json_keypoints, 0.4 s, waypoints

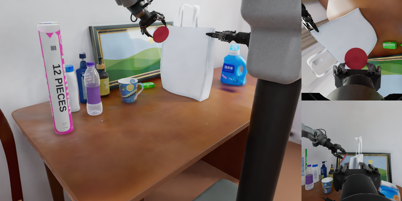R 379 -151 321, 95 30 7, 30 -95 2, 41. L 581 -21 323, 16 -80 -58, 58 55 -60, 83. Camera -287 788 446, 70 -61 -38, -66 -75 0
{"right": {"points": [264.4, -187.3, 312.4, 369.6, -122.4, 320.0, 387.7, -180.3, 321.1]}, "left": {"points": [562.0, 75.0, 391.7, 611.2, 7.0, 291.6, 551.3, -49.4, 353.4]}}

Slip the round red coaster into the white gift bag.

{"right": {"points": [264.5, -187.5, 312.6, 369.6, -122.6, 320.0, 387.7, -180.1, 321.2]}, "left": {"points": [620.9, 41.2, 428.1, 654.9, -70.3, 386.0, 613.0, -82.5, 430.5]}}
